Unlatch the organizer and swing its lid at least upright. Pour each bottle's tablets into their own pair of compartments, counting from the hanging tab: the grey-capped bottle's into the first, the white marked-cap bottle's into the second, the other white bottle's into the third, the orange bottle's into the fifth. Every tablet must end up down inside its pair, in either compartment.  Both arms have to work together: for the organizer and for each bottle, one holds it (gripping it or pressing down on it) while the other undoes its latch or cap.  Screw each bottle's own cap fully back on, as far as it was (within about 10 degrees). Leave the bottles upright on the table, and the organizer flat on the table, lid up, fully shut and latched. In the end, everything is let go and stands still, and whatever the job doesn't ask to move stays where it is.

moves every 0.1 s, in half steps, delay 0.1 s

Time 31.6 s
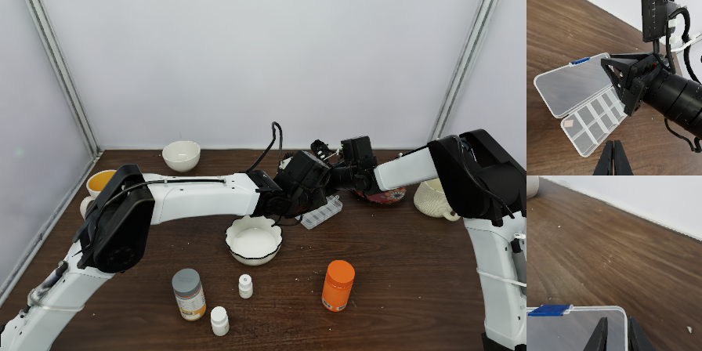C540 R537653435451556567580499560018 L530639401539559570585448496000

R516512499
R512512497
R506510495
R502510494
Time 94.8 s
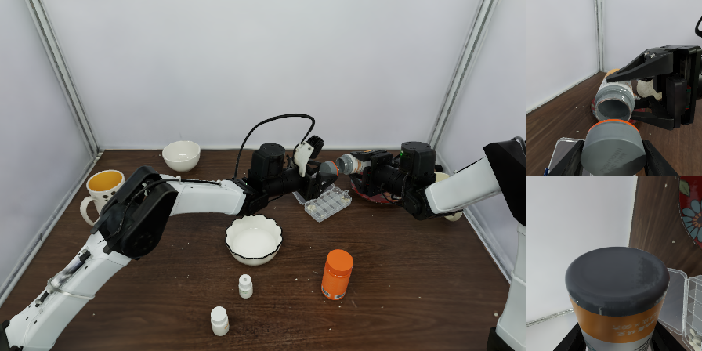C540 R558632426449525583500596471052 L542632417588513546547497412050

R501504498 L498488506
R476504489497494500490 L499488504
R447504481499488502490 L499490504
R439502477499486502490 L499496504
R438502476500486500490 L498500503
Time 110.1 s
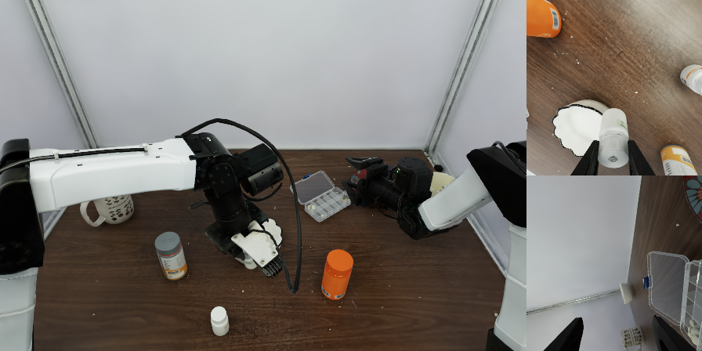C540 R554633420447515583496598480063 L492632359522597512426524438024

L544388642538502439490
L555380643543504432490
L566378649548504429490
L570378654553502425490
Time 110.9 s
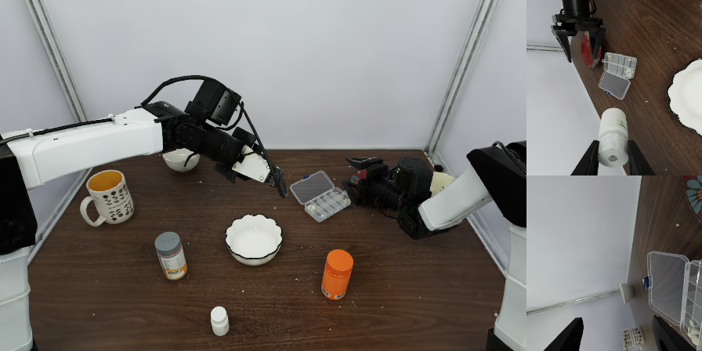C540 R554633420447515583496598480063 L503609398567560543458579455024

L597500627547498430490
L595520620541496431490
R474498488500494500500 L594540608535494436490
R445498477500488500500 L591548595533492439490
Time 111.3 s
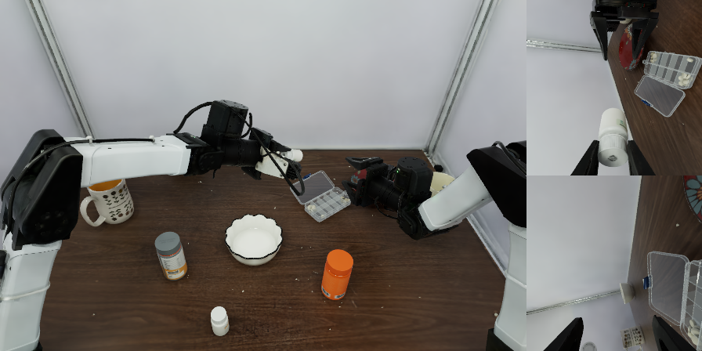C540 R554633420447515583496598480063 L517619414578536551479592468024

R428500469500484500500 L577542560525494449490
R422498464500482500500 L566528529522494457490
R443498473500486500500 L548502503518496466490
R463498483500490500500 L541482498517496470490
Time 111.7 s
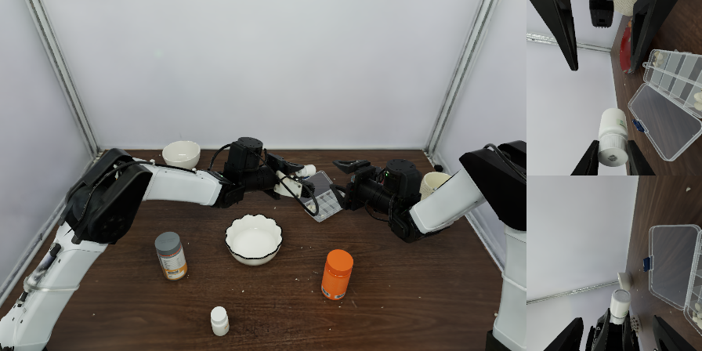C540 R543634416440516578498598479063 L527636419581525553490595471024

R480498490 L524472505515496476490
R488498493 L508472516513494480490
R489498494 L499474522510492483490
R491498496 L498476523509492484490
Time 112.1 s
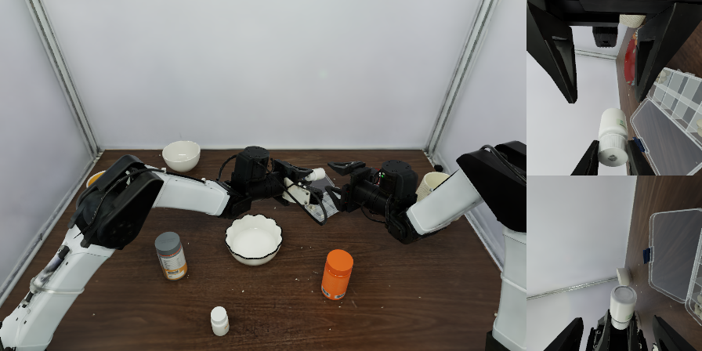C540 R542634415439516578499598479063 L530635417583519553494597475024

R491496496 L496480522508492486490
R491498496 L496482522506492485490
R494498498 L497484518507494488490
R497496498 L498484513504496491490
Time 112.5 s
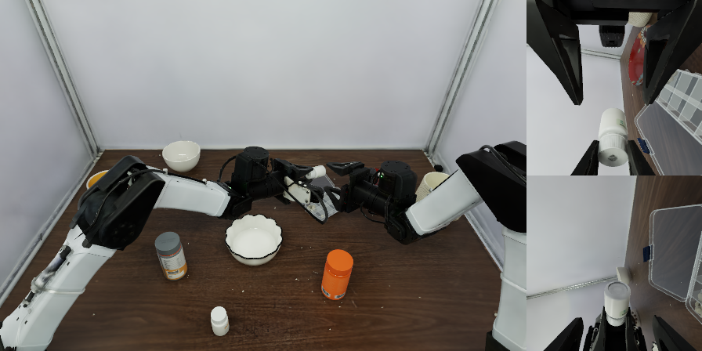C540 R541634415438516577499598479063 L531634418583516554497597476024

R498496499 L500484507505498494490
R500498500 L499484504504498495490
L499490502
hold
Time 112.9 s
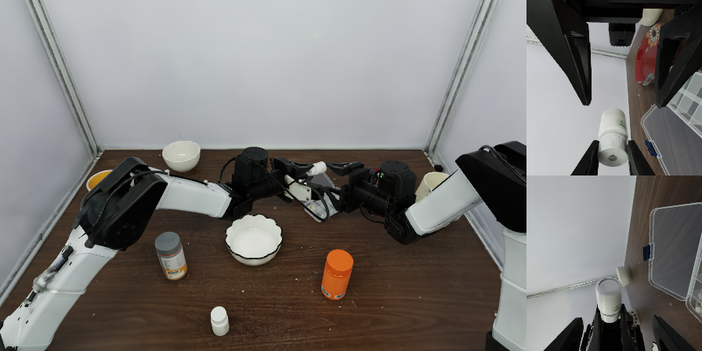C540 R541634415438516577499598479063 L531632419583512555501597478024

hold
L498504499
L498504499
L498504499
L498504499
L498504499
L498504499
L498504499
L498504499
R506496505500502500500 L513504482499504502490
R511494506500504500500 L529504464499508502490
R511494506 L537502453499510502490
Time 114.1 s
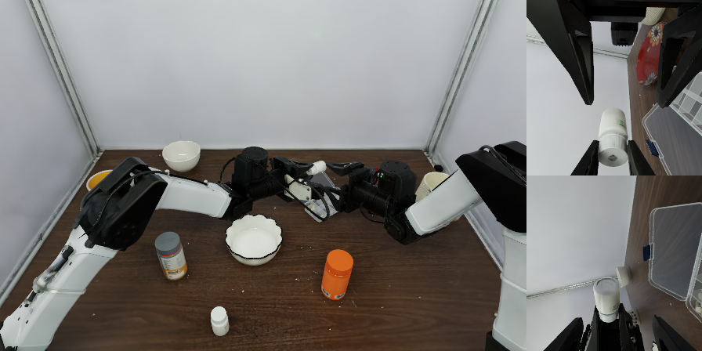C540 R541634415438516577499598479063 L531632419583511555501598478024

R511496506 L543502449499512502490
R506498505 L539502451500510500490
R506502505 L530500463500508500490
R506502505 L517500478
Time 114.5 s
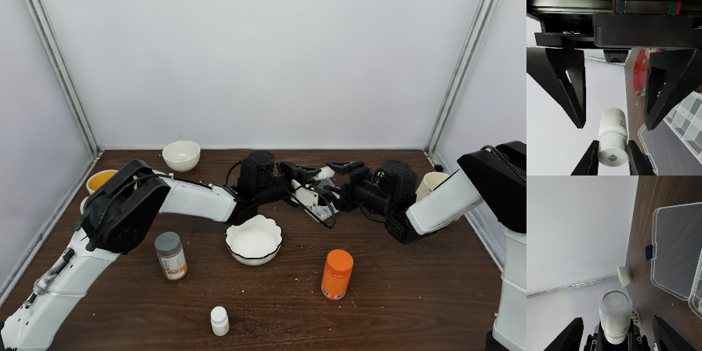C540 R541633415438515577499598479063 L536633413585512552500597478024

R506502505 L510500487
R505500504 L507500490
R505500504 L507500490
R503498502 L506500492
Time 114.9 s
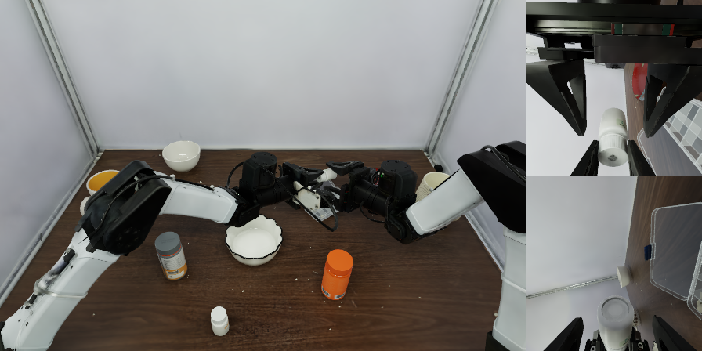C540 R541633415438516577499598479063 L537633412585512551500597478024

R503498502 L506500492
R500498500502500501460 L506500492
R499496502502500501460 L506500492
R499496502502500501460 L505500494
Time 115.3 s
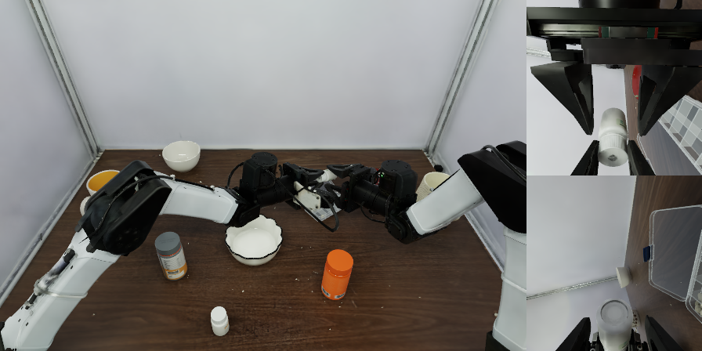C540 R541633415439516577499598479028 L537633412585512551500597477024

R499498502502500501472 L504498495
R500498500502500501473 L504498495
R500498500502500501473 L502498497
L502498497467498481490
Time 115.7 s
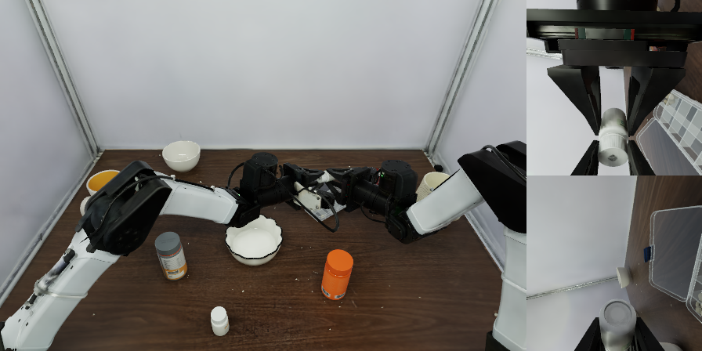C540 R541633415439516577499598479028 L537633412585512551500597477024

L502498497433494460490
L502498497401490442490
L502498497384488431490
R503498502 L502498497376488425490
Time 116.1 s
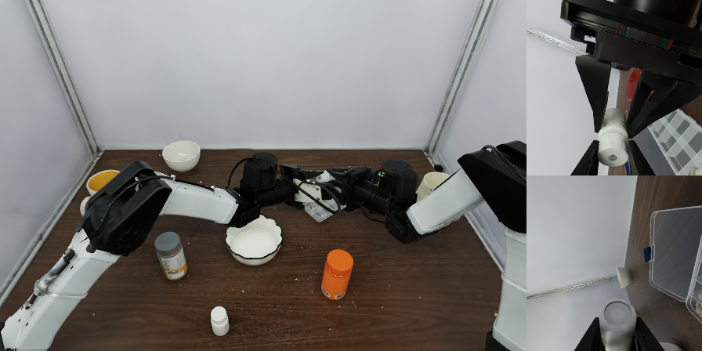C540 R541633415439516577499598479028 L537633412585512551520583448024

R506498505 L502498497372488425490
R511500506500502500490 L502498497370488423490
R512500507 L502500497370488423490
R516500509499504502490 L502500497403492443490
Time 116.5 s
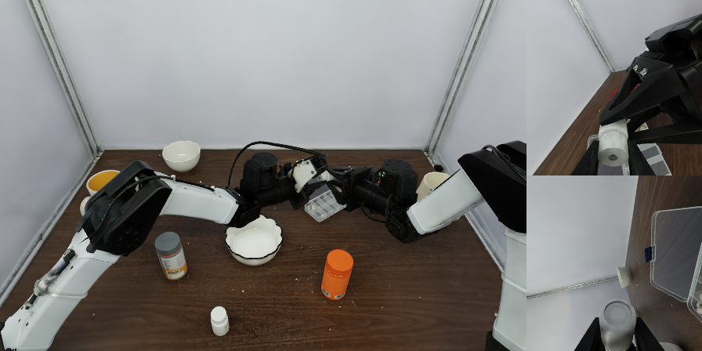C540 R541633415438515577499598479028 L537633412585512551546530416024

R519500512 L502500497437494463490
R525500513500508500490 L502502497467498481490
R529500514500508500490 L501502498482500491490
R532502517499510502490 L498502499491500496490
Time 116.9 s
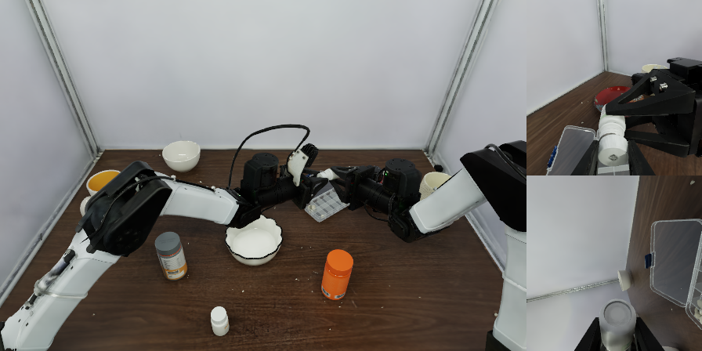C540 R545633417441515579498598480028 L538632411585511551551501414024

R537502517499510502490 L495502504
R526502512499508502490 L494502505
R515504506 L494502505
R503506502 L495502504
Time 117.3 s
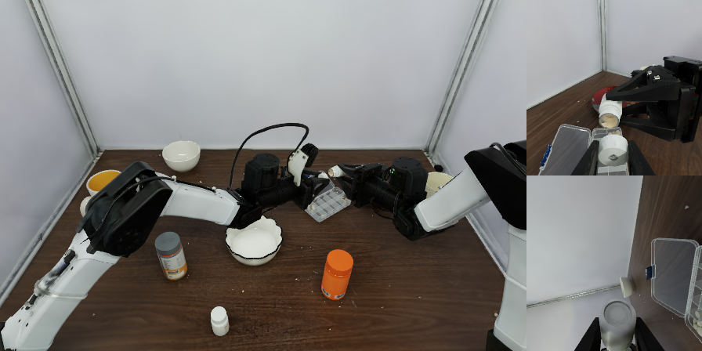C540 R550632419444514582497598481028 L538632410585511551551498414024

R500506500 L498502503
R500508500
R500508500
R500508500
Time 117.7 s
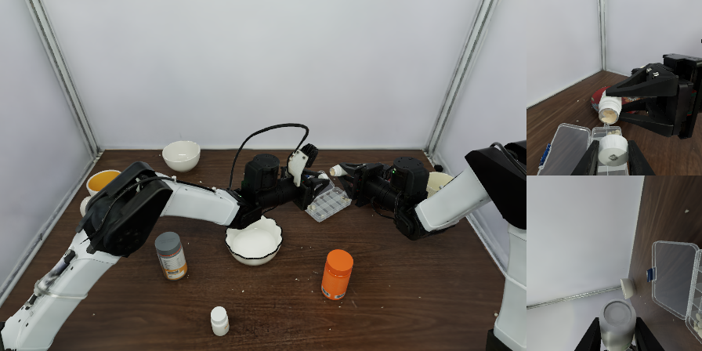C540 R550632419445514582496598481028 L538633410586512550551498414024

R500508500
R500508500
R498506499
R498506499
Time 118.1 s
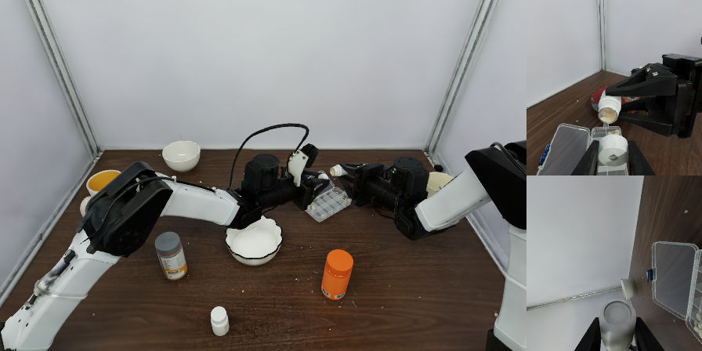C540 R550632419445514582496598480028 L538633410586512550551498414024

R498506499
R498506499
R528520509500524483490 L488532493484500525490
R558532519504548468490 L478566483467500551490
R565550516504554458490 L469566477461500563490
R561562508501552451490 L466534475465500564490
R546574502496538455490 L465496477471500559490
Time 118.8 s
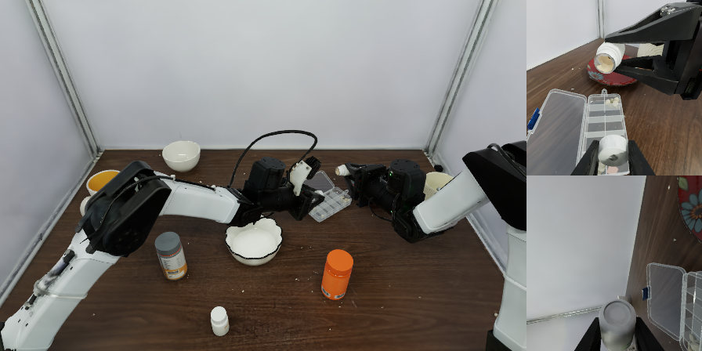C540 R556635422464517592504599483028 L535648407579542544551495414024

R534582498491526461490 L462484474473500557490
R524578495489516472490 L478464483480500547490
R518568493488508479490 L490456493489500539490
R510548493491504486490 L494472498494500528490
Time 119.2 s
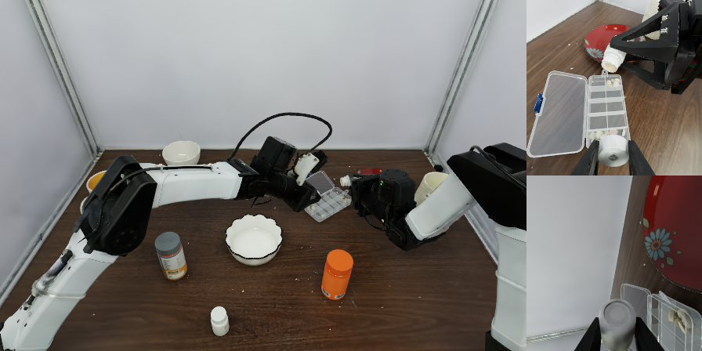C540 R560645422477525594516596478028 L534637408570559540551498414024

R504538491494502488490 L492522491492500524490
R503528492494500491490 L483572482487500525490
R500524493496500492490 L486578482489500522490
R500518493498498493490 L494554488494500515490
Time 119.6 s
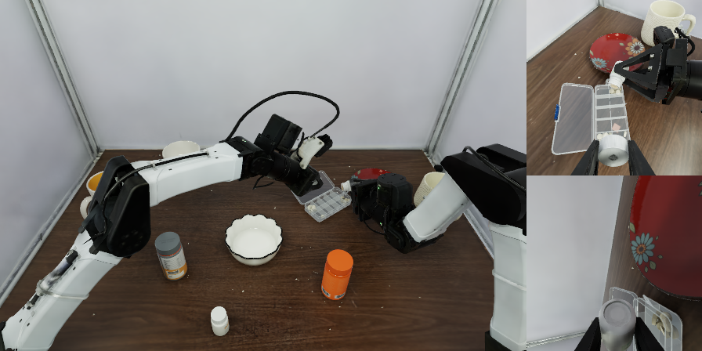C540 R561648422479527594517596476028 L533636408567564538551499414024

R500516493498498493490 L498532493498500509490
R500516493498498493490 L500524493500500507490
R500514493498498493490 L502518494
R499512494496498495490 L502512497
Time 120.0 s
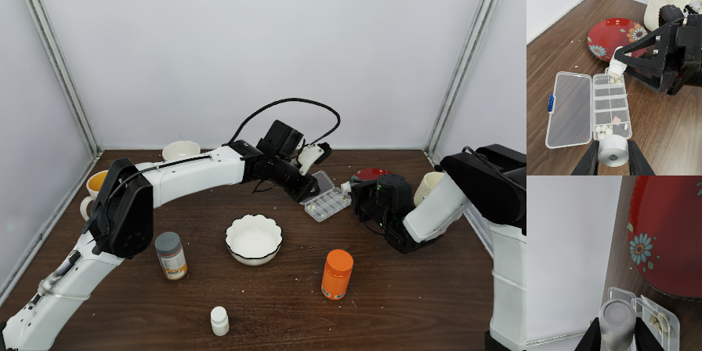C540 R561649421479528594519595476028 L532639407564567538551500414024

R498508496 L501504498
R500504497
R498504499
R498504499
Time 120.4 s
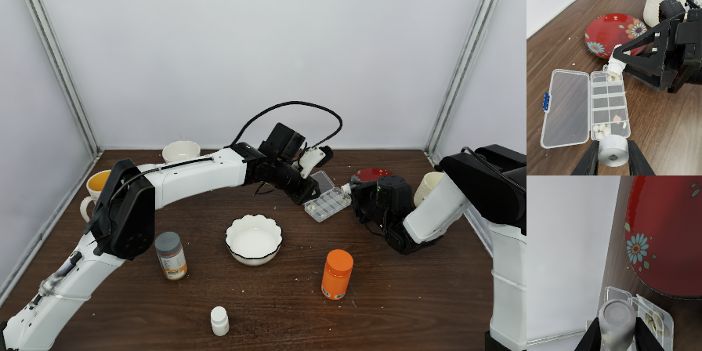C540 R561649421479528593520595476028 L533640406564567538551501414024

hold
hold
hold
hold
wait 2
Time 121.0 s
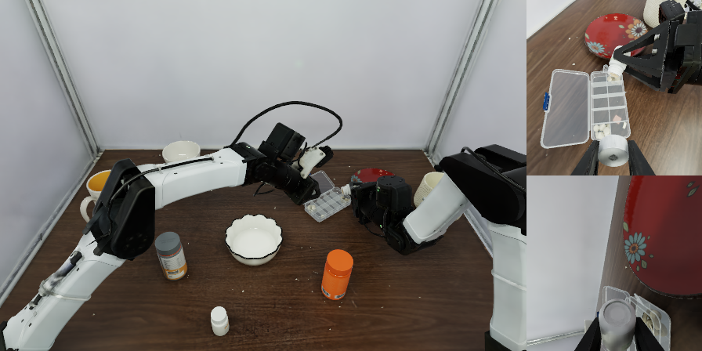C540 R561650421479529593521595475028 L533640406564567538551501414024

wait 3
R497500500
R496504499
R496504499
R498504499
hold
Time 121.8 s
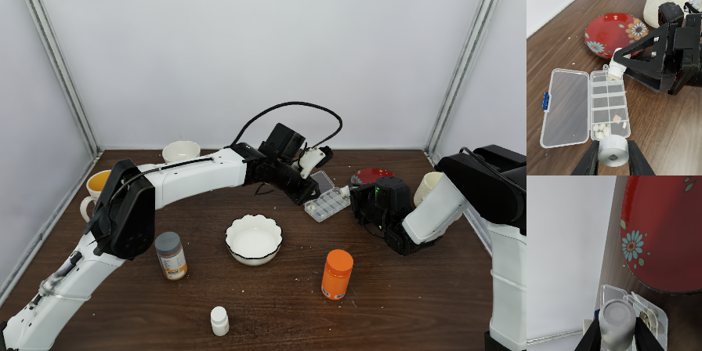C540 R560651420478530593521594474028 L532640406564567538551501414024

R502496501
R502496501
R503496502
R502496501
R502496501
R499498502506494489490
R497498500508490479490
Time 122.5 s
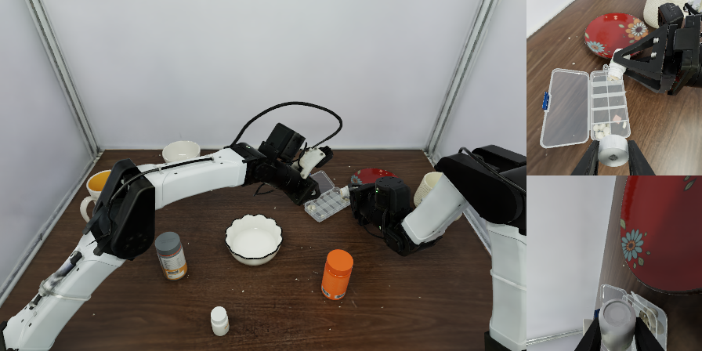C540 R560651421478530593521594475028 L532640406564567538551501414024

R496500499510488470490
R496500499509486467490
R496498499509486467490
R494500498509484467490
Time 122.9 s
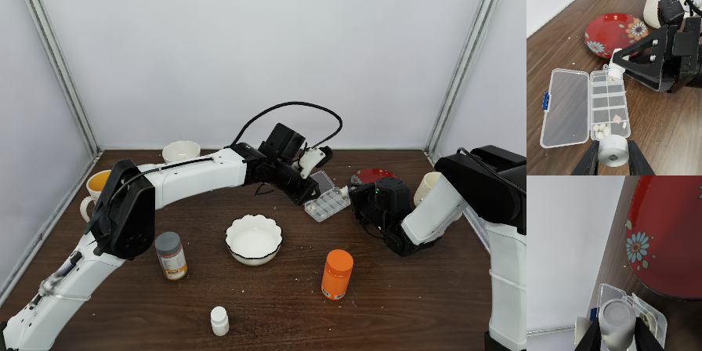C540 R560651421478529593532592479028 L532640406564567538551501414024

R494500498509484464490
R492500497509484464490
R495500496509484464490
R492500497509484464490
